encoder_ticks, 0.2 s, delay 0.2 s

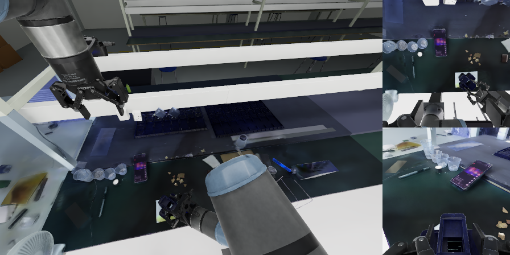R joints 8 -116 -164 57 52 29, 247 75 68, 53 67 -53, 79 -62 0, 57. L joints -88 -84 -61 -125 90 2, 377 190 518, -1 0 -100, -1 -100 0, 88. Camera 54 0 786, 67 -11 -74, -16 -99 0
2141,733,182,2698,2644,2375,57,1050,1098,1351,620,3076,2073,88

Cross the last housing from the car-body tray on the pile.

1865,839,243,2646,3081,2040,21,1050,1098,1351,620,3076,2073,88
